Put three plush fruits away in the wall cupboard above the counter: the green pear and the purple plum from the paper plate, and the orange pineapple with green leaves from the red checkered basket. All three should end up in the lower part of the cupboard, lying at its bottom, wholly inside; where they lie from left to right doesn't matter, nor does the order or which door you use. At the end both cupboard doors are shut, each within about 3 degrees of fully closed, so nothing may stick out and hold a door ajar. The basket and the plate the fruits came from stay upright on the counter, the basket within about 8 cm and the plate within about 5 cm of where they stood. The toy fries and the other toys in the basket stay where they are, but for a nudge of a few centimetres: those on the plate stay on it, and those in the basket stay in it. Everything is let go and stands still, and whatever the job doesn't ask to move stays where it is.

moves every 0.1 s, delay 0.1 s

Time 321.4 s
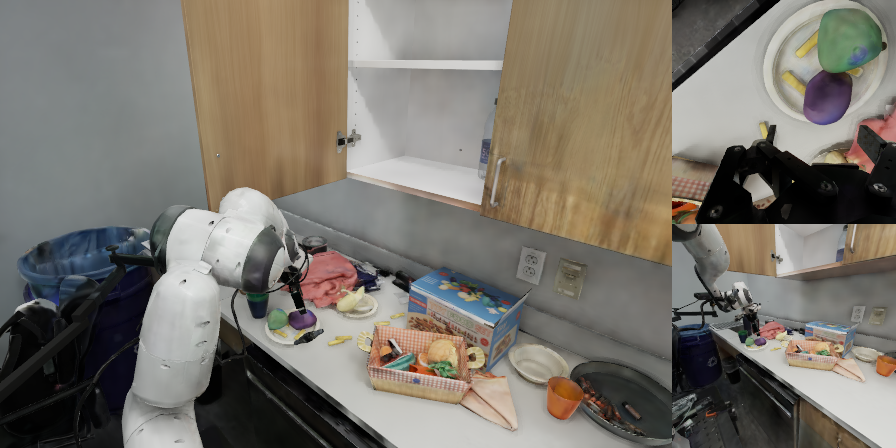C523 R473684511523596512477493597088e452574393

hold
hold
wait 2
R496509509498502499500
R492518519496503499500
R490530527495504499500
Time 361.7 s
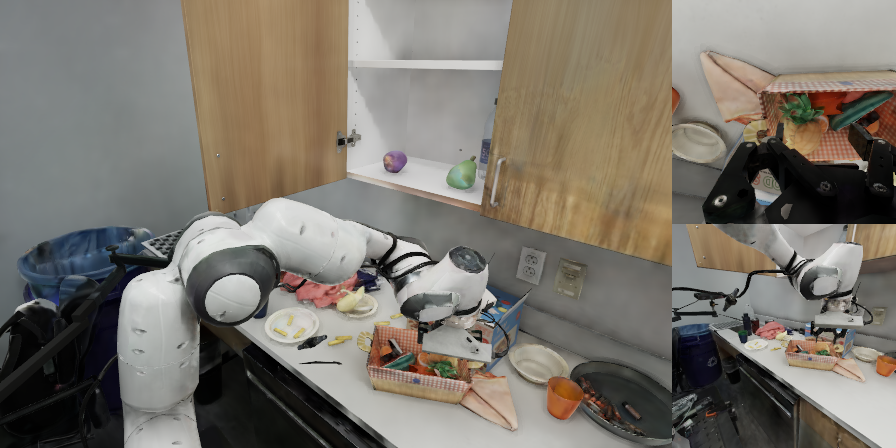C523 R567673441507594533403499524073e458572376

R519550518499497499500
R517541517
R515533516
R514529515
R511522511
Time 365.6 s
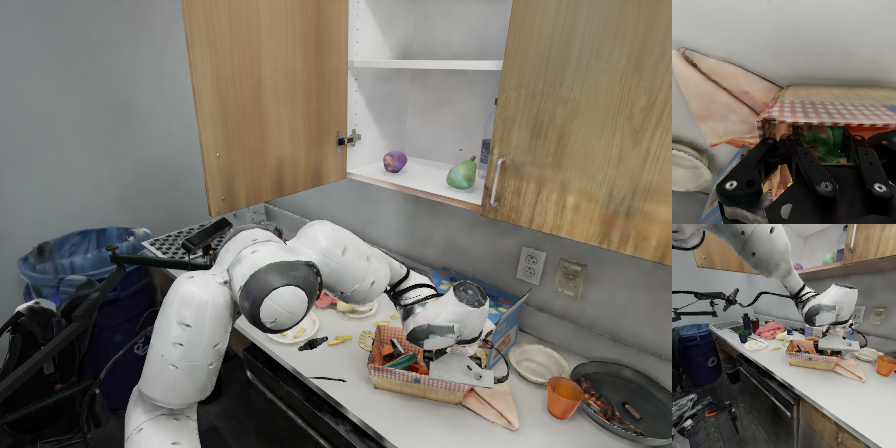C523 R572693445507594532402500521042e471579383

R494493496
R495497498
R496502500
R498504500
R500504501
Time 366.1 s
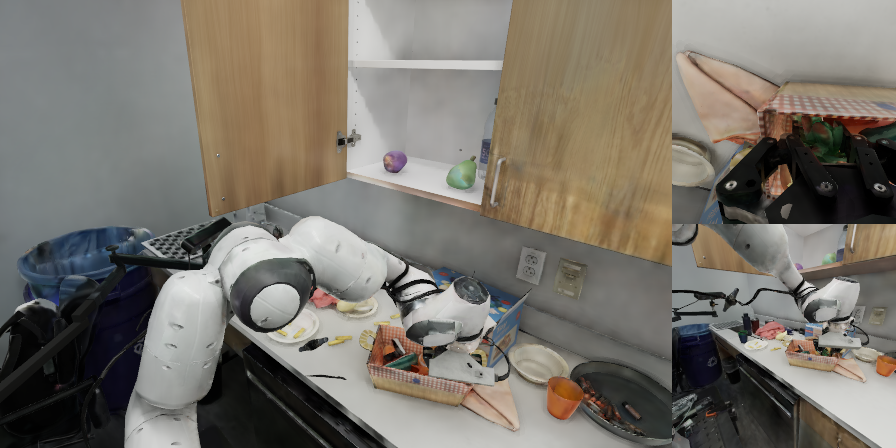C523 R571690444507594532402500521042e469578381

R501503501
R501502502
R501502502
R502502502
R502501502
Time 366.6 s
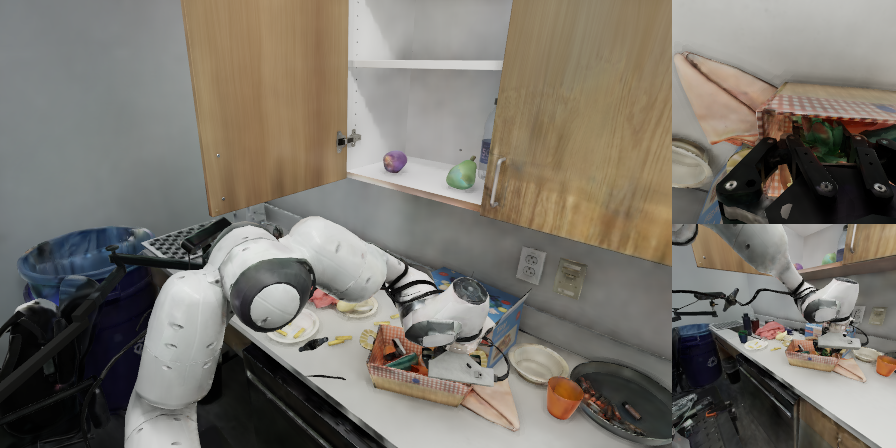C523 R570690444506595532402500520042e469578381

R502501501
R503501501
R503501501
R503501501
R503500501
R503500501
R503500501
R503488502
R503477503
R502459502
R498446500
R494433497
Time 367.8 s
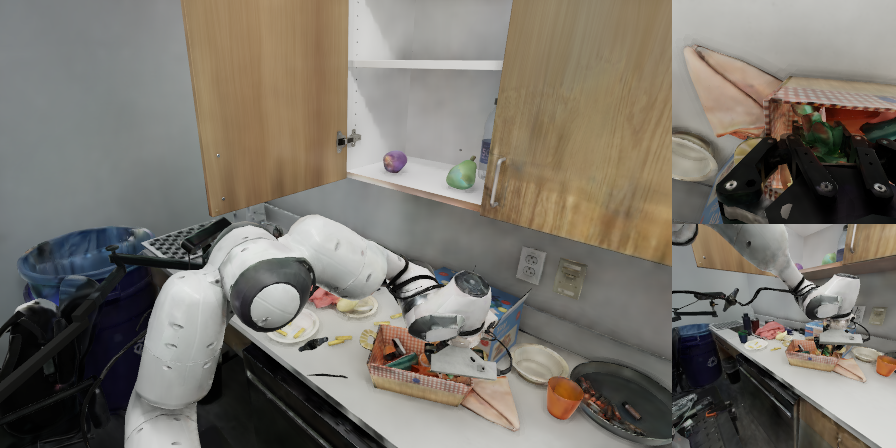C523 R573686445507595532402501521042e468577381

R492427493
R490436491
R490448491
R491469492
R492485494
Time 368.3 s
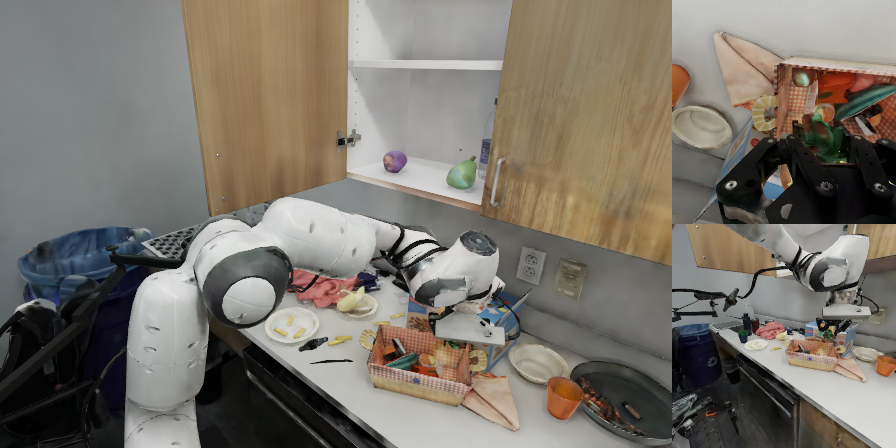C523 R573663444508594532402501521042e462573377

R493495495
R494498496
R495497497
R497496497
R498496498
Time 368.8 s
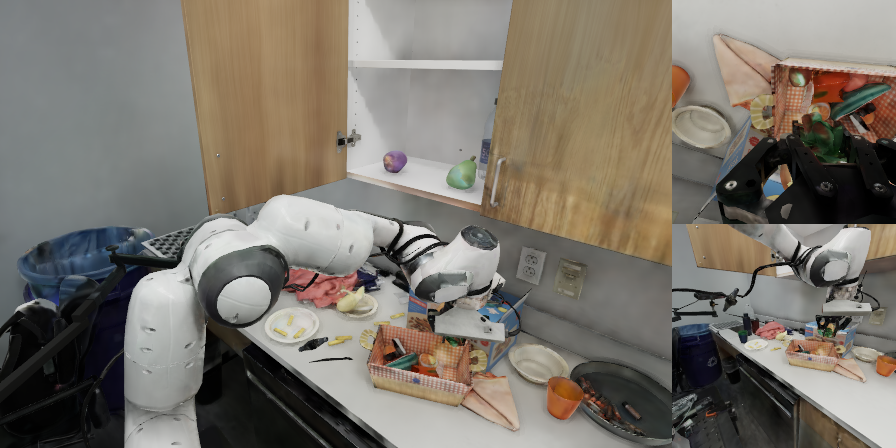C523 R571662443507595532402500521042e460572377

R498497499
R499499500
hold
hold
hold
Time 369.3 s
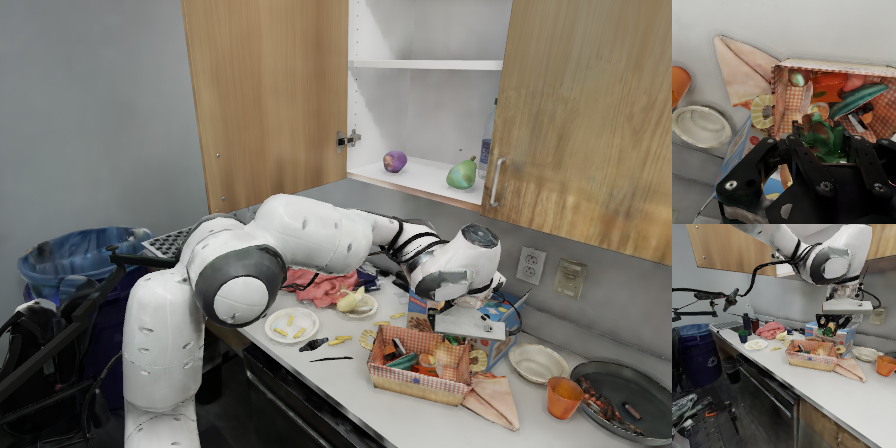C523 R571660443507595532402500521042e460572376

hold
hold
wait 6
R490486501503505498490
R480472501506509497490
R463450502511516494490
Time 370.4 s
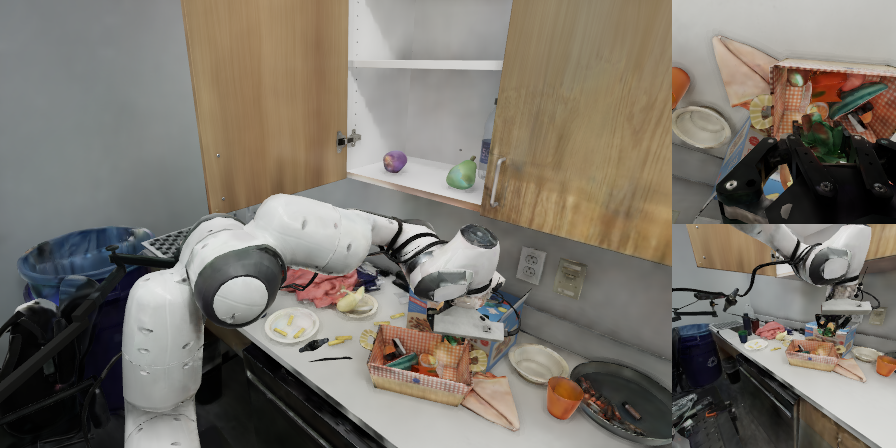C523 R570660443507594532403500523041e457571375

R448433502515520493490
R437423503518523492490
R431420501519524492490
R431421502518523492490
R434423503517521493490
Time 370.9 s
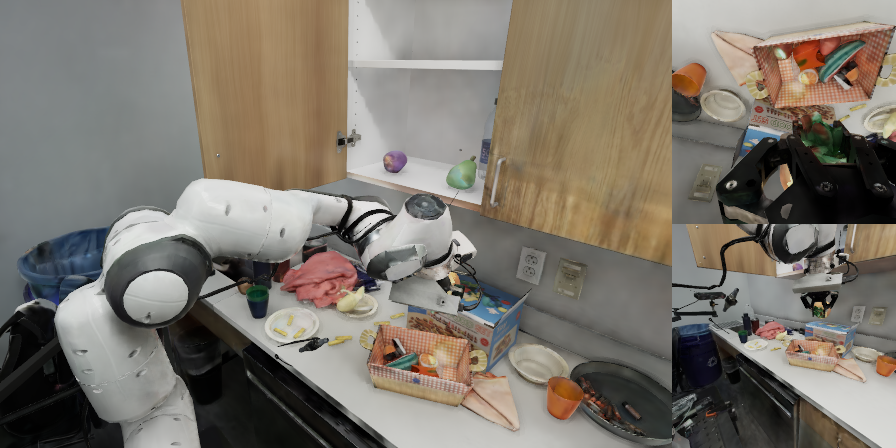C523 R556635445526587542411504546041e434565365

R439423507515519494490
R445423509514517495490
R453422511511514495490
R459421512508512496490
R466421516505510498490
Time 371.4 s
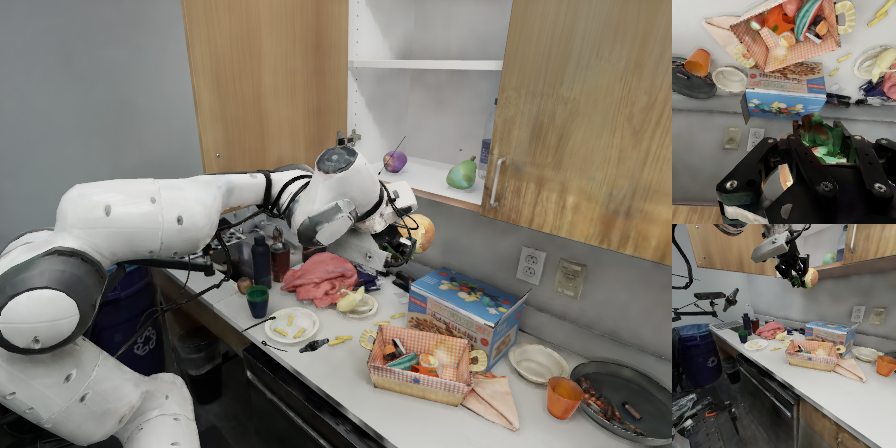C523 R534604450543576549424501564041e407568356

R471418521504507499490
R484420533503506500490
R495424543502504500490
R513438557502503501490
R529451569502502502490
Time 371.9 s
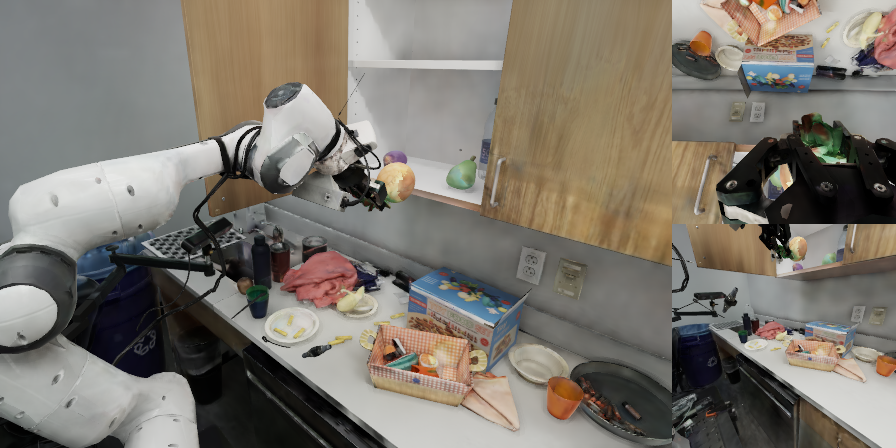C523 R522576460551572548430502571041e402569358

R548470577501501503490
R560483583501500504490
R568493585502500504490
R570497585503499504490
R570498584504499504490
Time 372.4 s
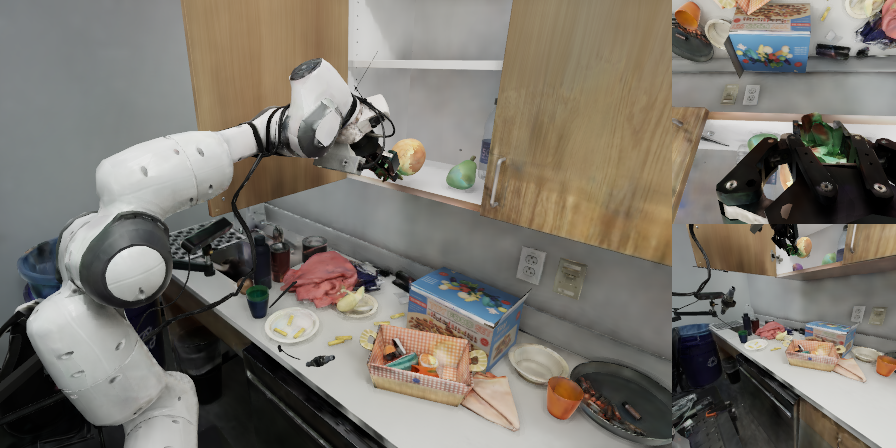C523 R534569486553572545432505573041e425566372

R569499583504498505490
R561508575504498505490
R555518568504498505490
R542524552504499505490
R530526538503499504490
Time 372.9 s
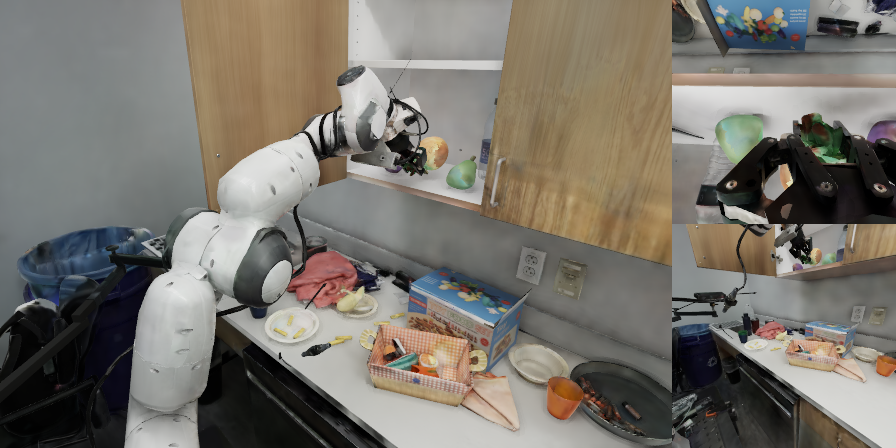C523 R555573511553571546431504572041e458574387

R517517524502499503530
R508507514501500502530
R503500509501500501529
R500499507500500501523
R500501506500500501514
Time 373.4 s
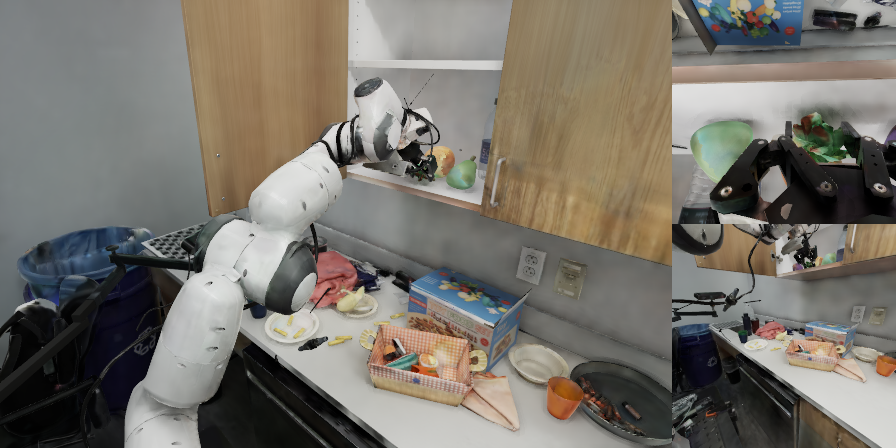C523 R561578517551572548431500572056e466581394

R501504506499500501506
R501505506
R502504505
R502502502
R501499500
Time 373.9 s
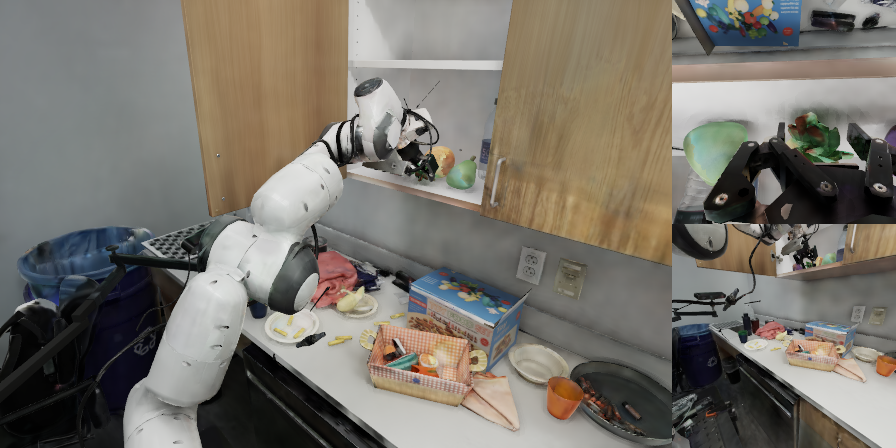C523 R561579519550572548431500572070e467582396

R500498498
R499498498
hold
hold
hold
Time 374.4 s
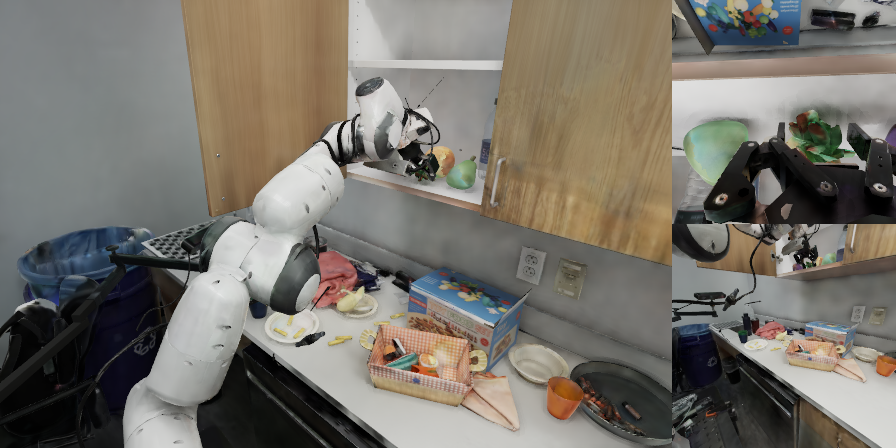C523 R561579519550572548431500572070e467583397

hold
hold
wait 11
R502500499
R502500499
R494489491
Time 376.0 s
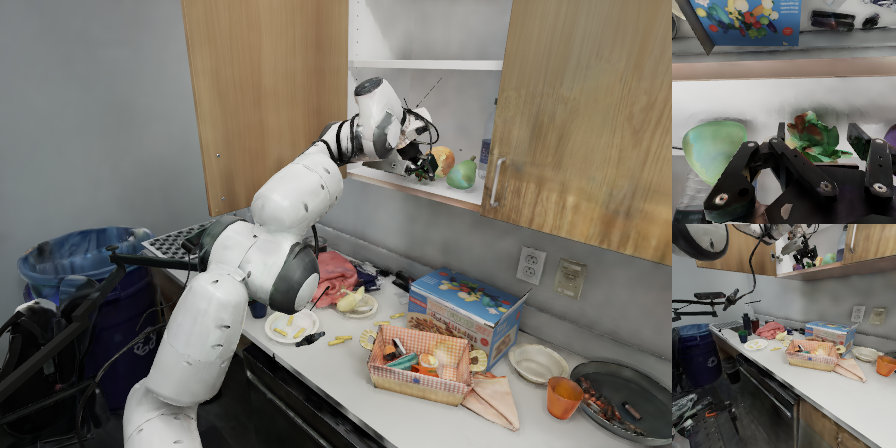C523 R561579519550572548431500572070e466582396

R485478484
R469467469502501499500
R454460457503501498500
R442465445504503496500
R437473437505505494500
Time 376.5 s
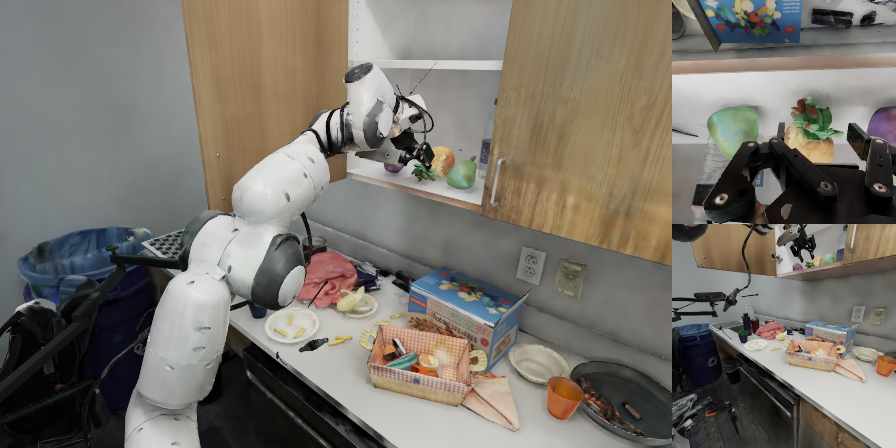C523 R556570513552571549431500573070e462577391

R436484432505507493500
R437492428506509492500
R445495430506509492500
R451494435507508492500
R462495448506506494500
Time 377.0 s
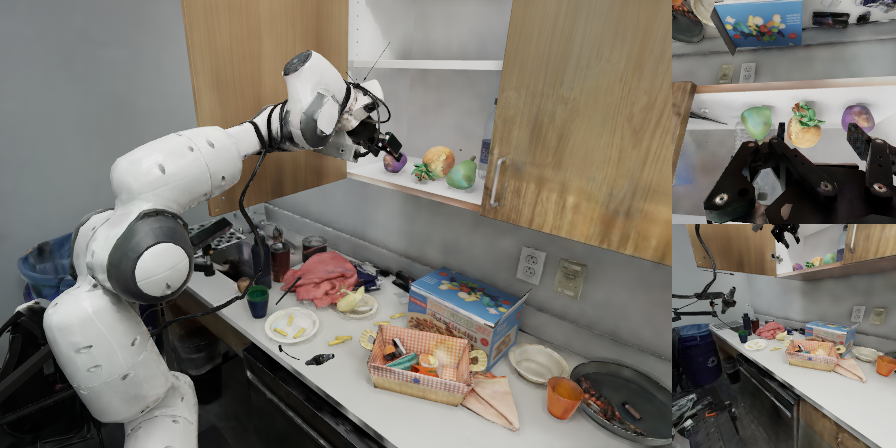C523 R533559493559563550435501576070e427565373

R470495462506504495500
R481497480505501497500
R489497494505499498500
R495497503504497500500
R497496508504497500500
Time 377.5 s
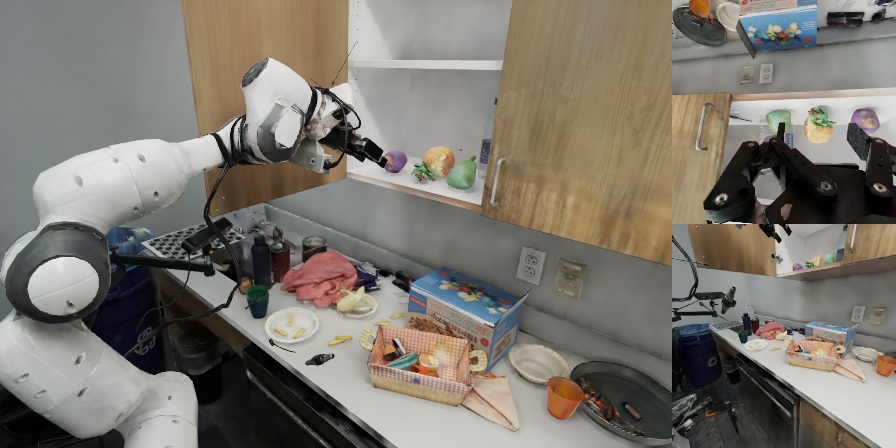C523 R523558476568558546443503582070e405568365

R498494511504496500500
R497493512504496500500
R497493510503496501500
R498495508502497501500
R500497506
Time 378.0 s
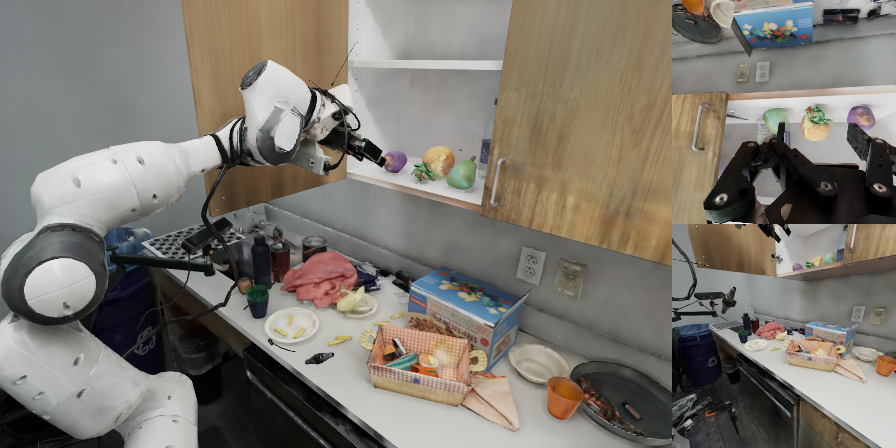C523 R522558477567556548441501581070e405568364

R501498505
R502498503
R501497502
R501497501
hold
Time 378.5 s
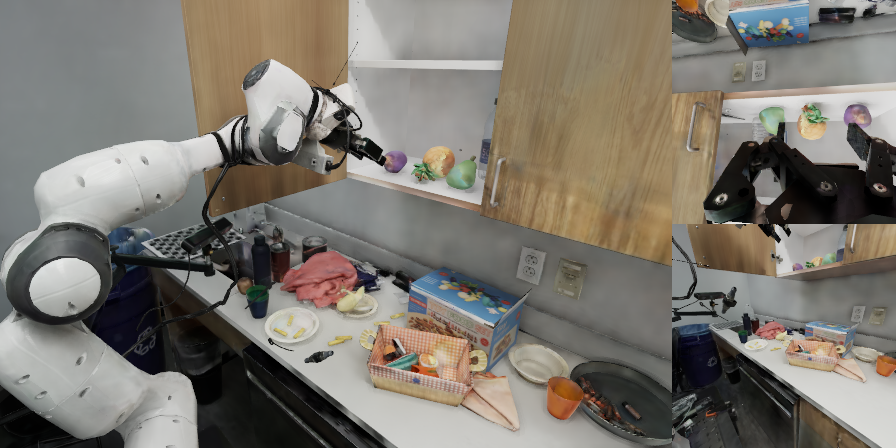C523 R522557478566556550440500580070e406568364

hold
hold
R499502499
R499502499
R499502499
R499502499
R499502499
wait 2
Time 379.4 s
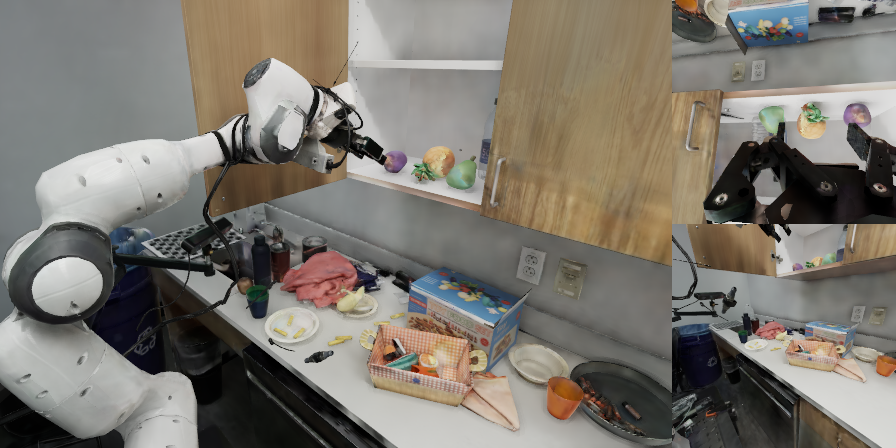C523 R523557478566556550440500580070e406568364

hold
hold
R484497490500501499460
R469495481501502499460
R446492467501503498460
R429491454502503498460
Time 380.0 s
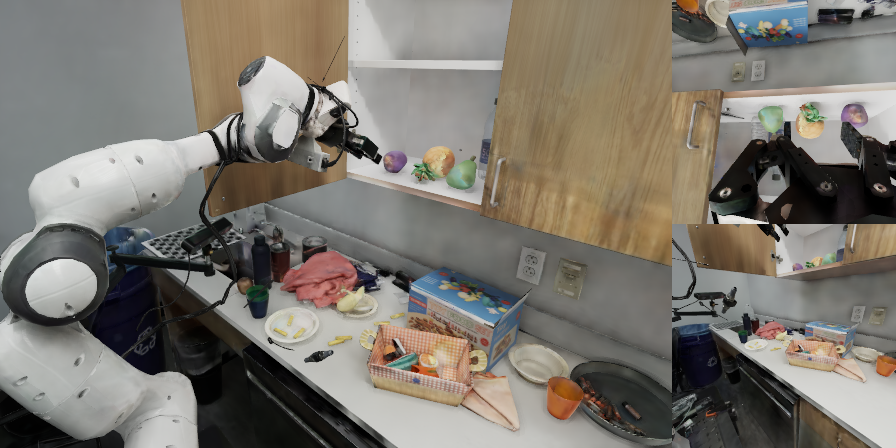C523 R519555477566556550439501580054e403569362

R418491445503504498460
R415492439504505498460
R416495438504506498469
R418496439504506498478
R421497441504506498488
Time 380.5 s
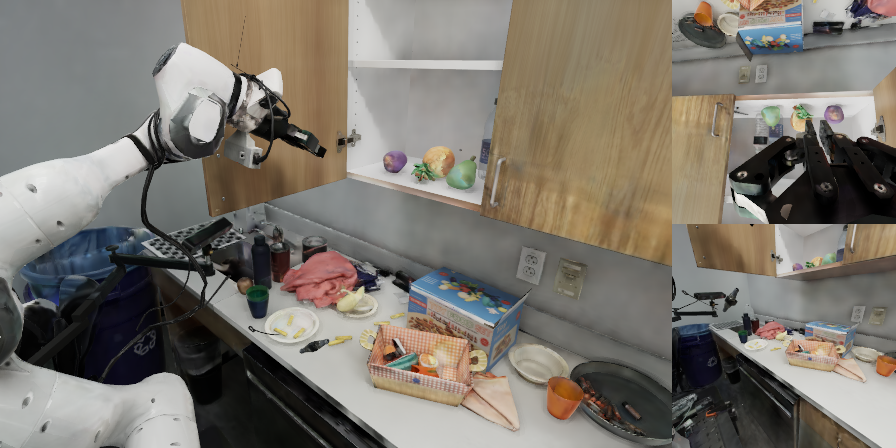C523 R492549463568554549441502580012e384579350

R422497443504505498500
R423496446504505498500
R423495449505505498500
R421494458505507498500
R418493466505508498500
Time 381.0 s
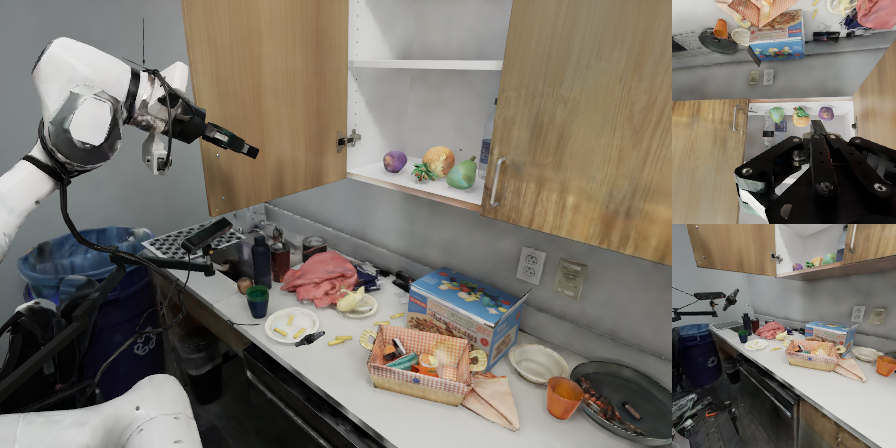C523 R456545442573550547444503583000e368598337

R415491486504510498500
R415490502504512498500
R422489527503514498500
R432488546503516498500
R445487563503517499500
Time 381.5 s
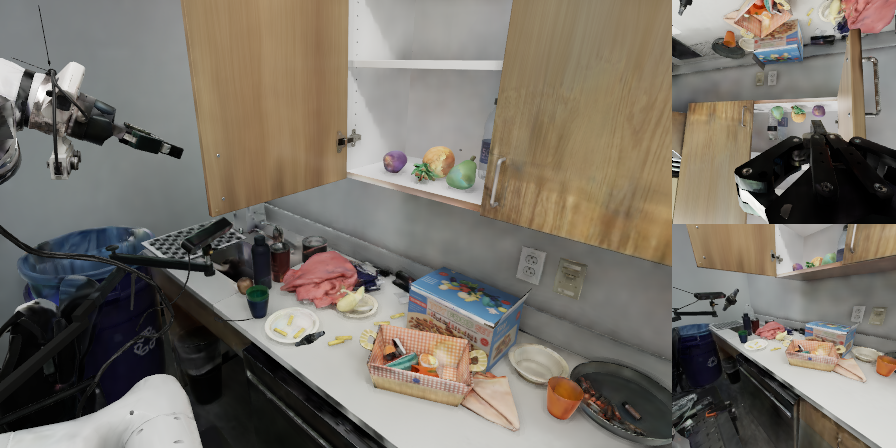C523 R421544438578546542452502588000e361608338

R454485575503517500500
R475484576503515501500
R491482573503512501500
R518483564503507502500
R536485557503504503500
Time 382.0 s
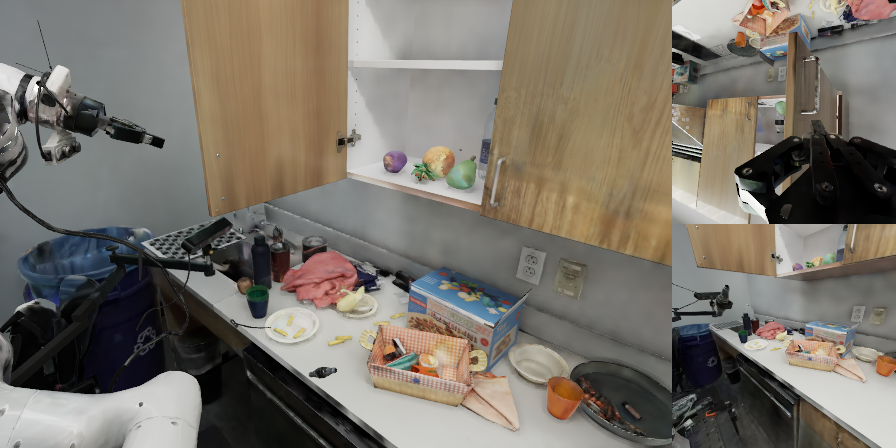C523 R406543463587542527469504595000e359604364

R548488540503501504500
R553489528504499504500
R551492506504498503500
R548495489503497502500
R551498472502496501500
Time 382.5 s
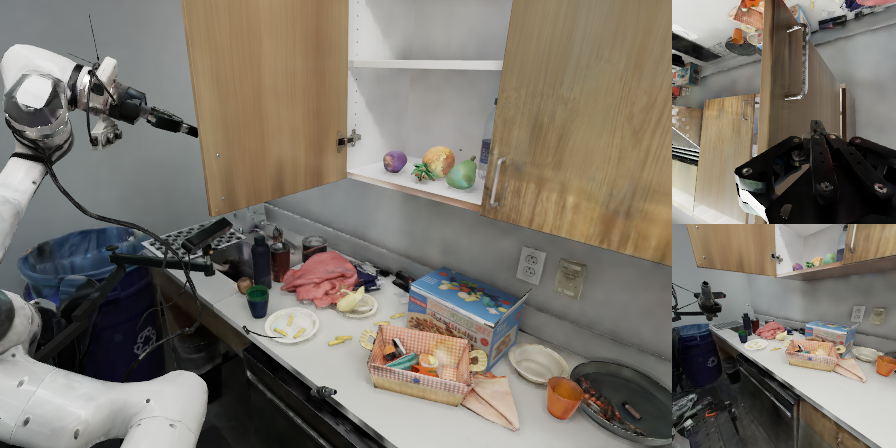C523 R421541474587544524472502596000e364598375

R553500460502495500500
R562502452501495499500
R570504445501495498500
R582504443500496497500
R589505444500496497500
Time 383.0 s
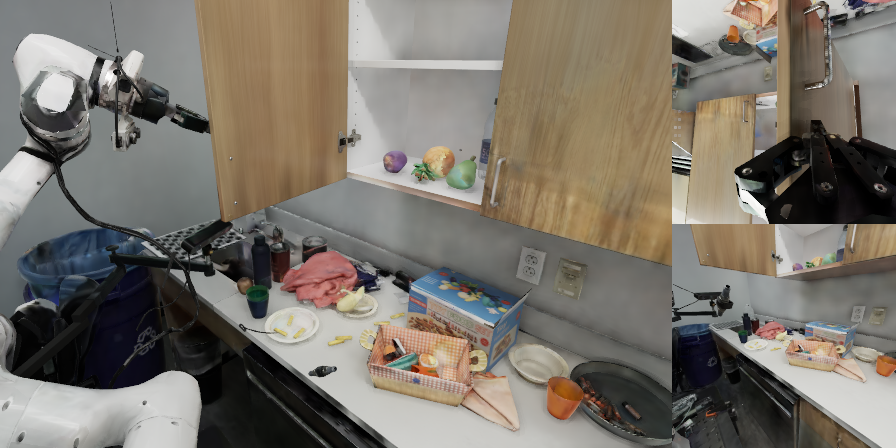C523 R442539460583546532464499593000e364597361

R594506451500496497500
R595506456500495497500
R597506465500495497500
R598505473500495497500
R599505483499494498500
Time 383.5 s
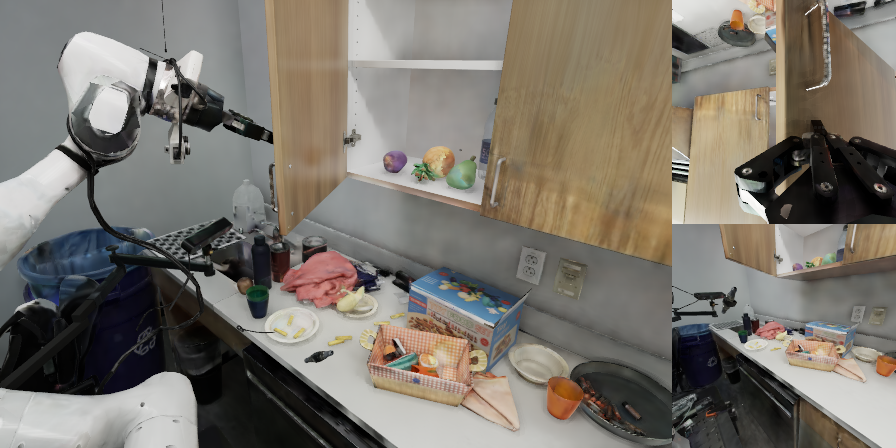C523 R474539443581545538458499591000e368593350

R601504490499494498500
R601503499499493498500
R602502506499493498500
R602501514499493499500
R601499520499493499500
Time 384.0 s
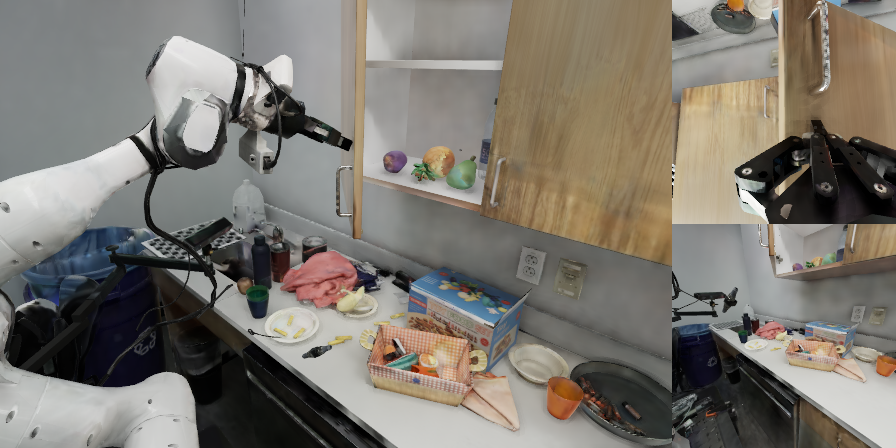C523 R509541438578545544451499587000e382581349

R599496528499493498500
R597494534500494498500
R591493539500494498500
R585492542500494499500
R576491543501494498500
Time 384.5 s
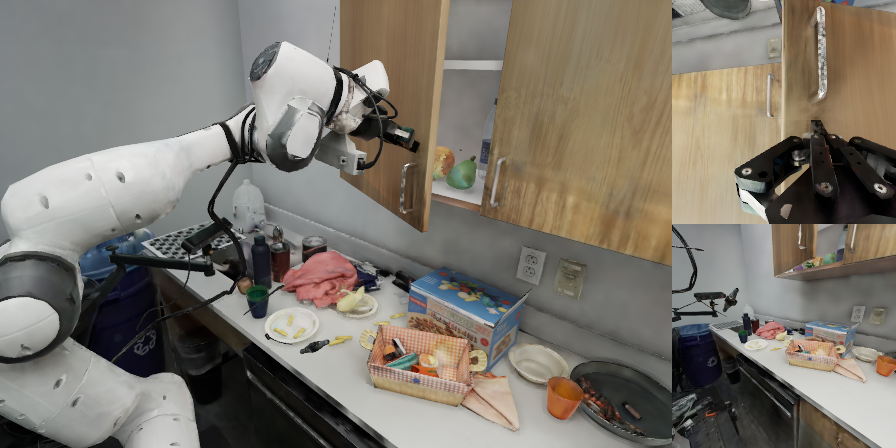C523 R542543446574546549445500583000e406568355

R568489542502494498500
R558489540502495498500
R551489537502495498500
R544489534502496498500
R539489531502496498500
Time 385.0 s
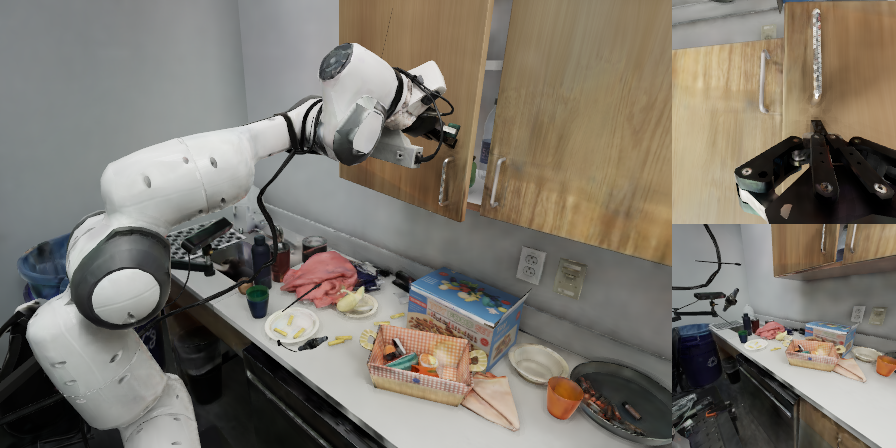C523 R564543459571546553440501580000e428565365

R534489528502497498500
R530490525502497499500
R522490518502498499500
R514491512
R508492507
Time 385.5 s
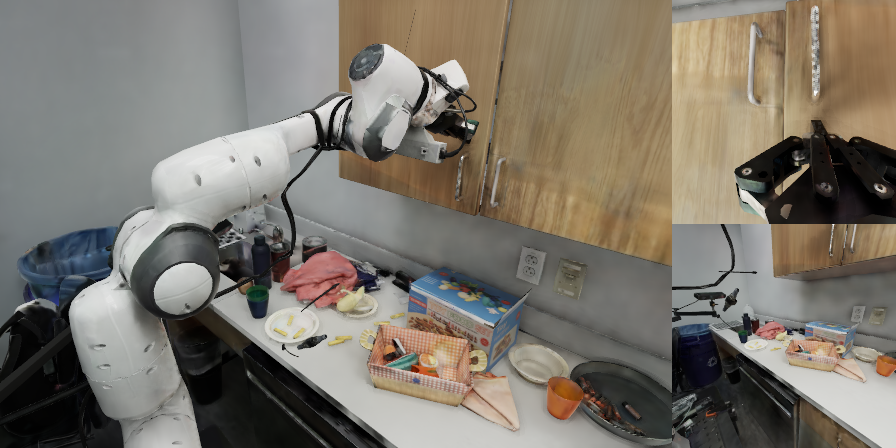C523 R573542467570545555438500578000e440566371

R504493503
R503494502
R502495502
R502497502
R502499501
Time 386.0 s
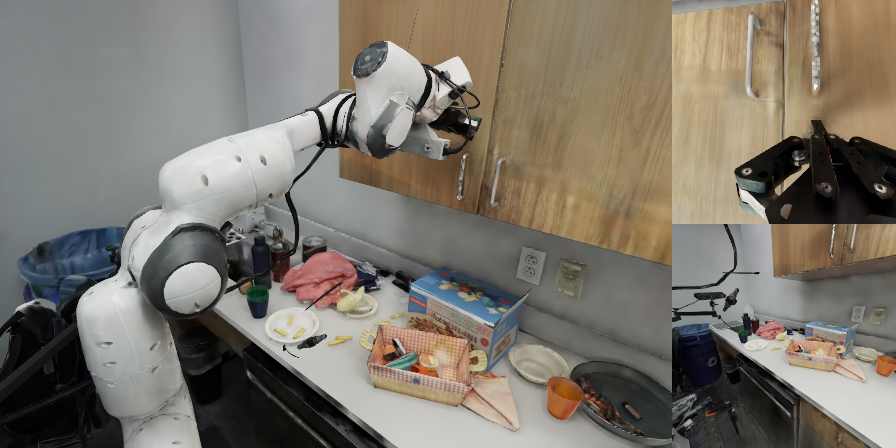C523 R574541468570544556438500578000e442566372

R502500501
hold
hold
hold
hold
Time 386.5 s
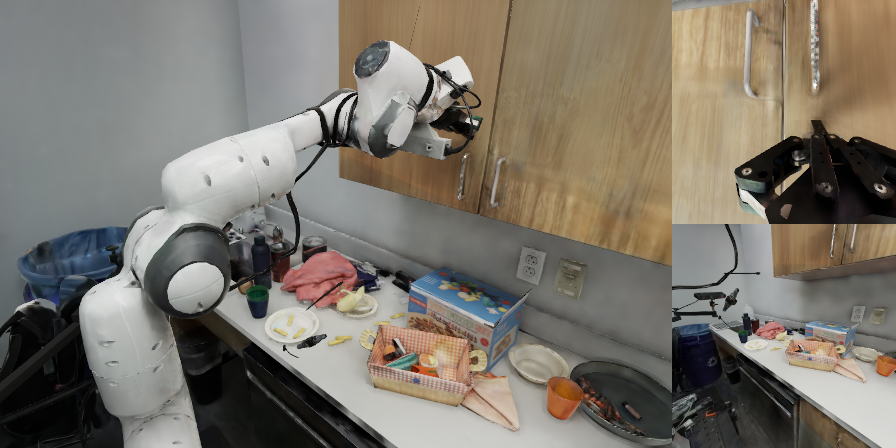C523 R575540469570544556437500578000e443566372

R491502489500500500540
R481505479499499501540
R465509463499499501540
R451513449498498502540
R444516445498499502540
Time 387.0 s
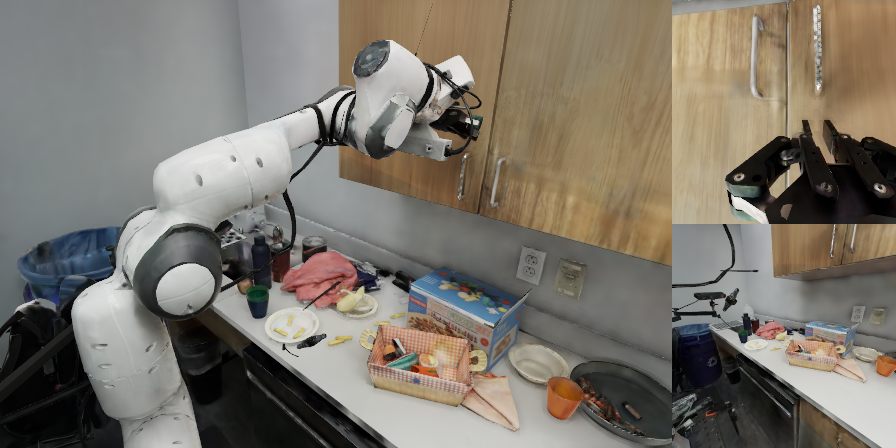C523 R574540466569544557436500577020e441566371

R443519445497499502540
R450521455498499502540
R459522464498499502540
R471521477498499502533
R481518486498500502525
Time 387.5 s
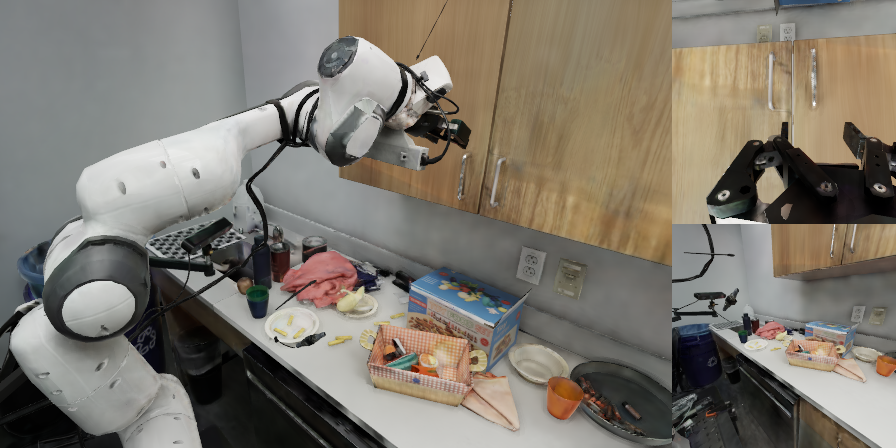C523 R558541449567546558435500576068e423565359

R488515493499500501516
R492512495499500501507
R493510496
R493508496
R493506496
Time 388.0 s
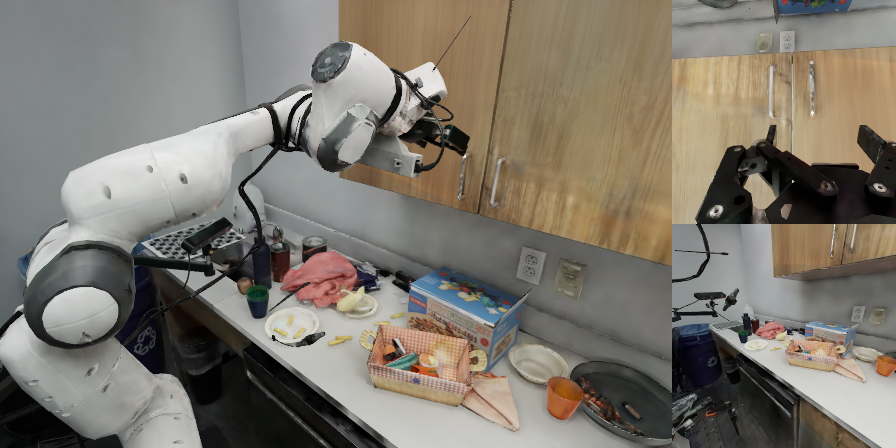C523 R556544447566547558434500575088e419565357

R495503497
R497501498
hold
hold
R502499501
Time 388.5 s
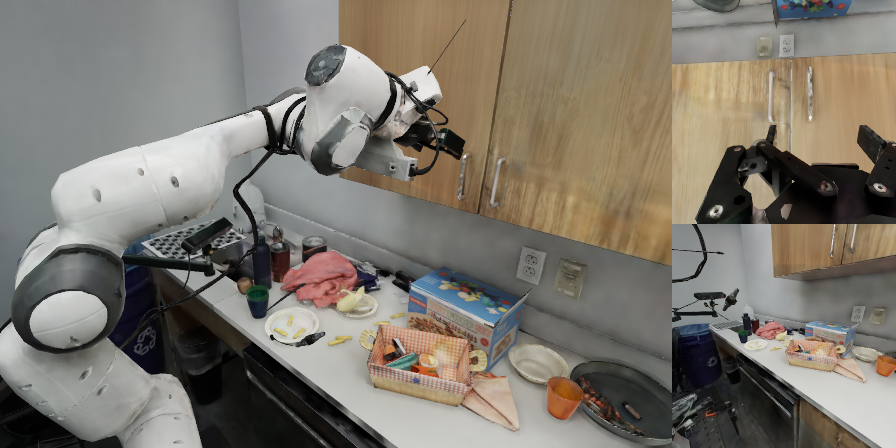C523 R554546446566548558434500575088e417566356

R503499502
R503499502
R503499502
R502499502
R502499502
R502500502
R502500501
R501499501
hold
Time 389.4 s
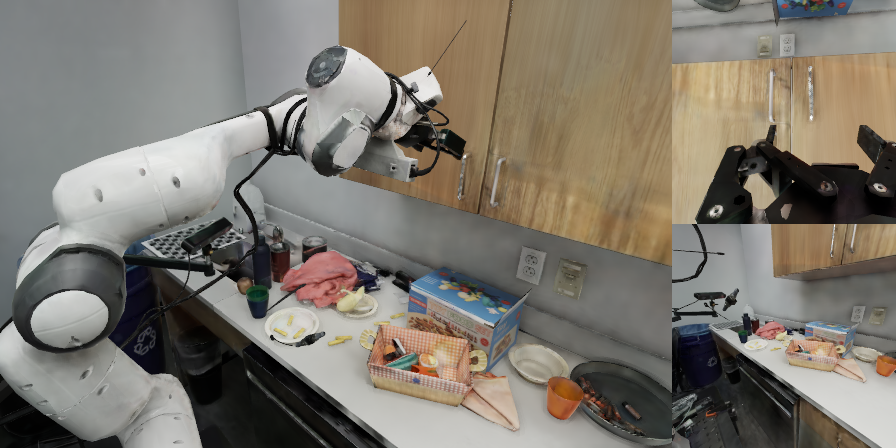C523 R554546446567547558434500576088e417566356

hold
hold
hold
hold
hold
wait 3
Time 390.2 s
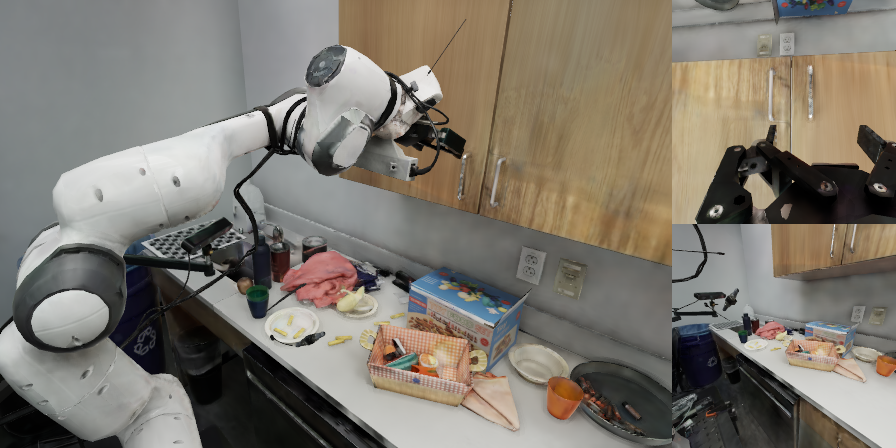C523 R554545446567547558434500575088e417566356

hold
hold
hold
hold
hold
